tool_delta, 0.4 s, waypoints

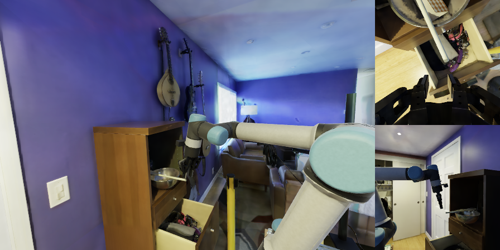R -13 322 724, -20 97 13, 77 8 64, 32. Camera 677, 0 10 99, 100 5 0

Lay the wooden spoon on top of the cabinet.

R631475523509532455500
